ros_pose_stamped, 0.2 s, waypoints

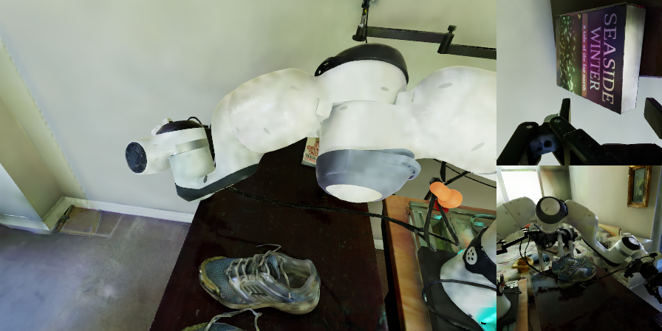R 707 -297 60, -10 -85 -52, 3 52 -85, 75. Camera 389 380 642, 19 -71 -67, -97 -25 0
pose: {position: {x: 0.7069, y: -0.2970, z: 0.0598}, orientation: {x: -0.039, y: -0.871, z: 0.488, w: 0.034}}
gripper: {position: 0.0747}

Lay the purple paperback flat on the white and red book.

pose: {position: {x: 0.7109, y: -0.2987, z: 0.0636}, orientation: {x: -0.040, y: -0.866, z: 0.498, w: 0.027}}
gripper: {position: 0.0750}
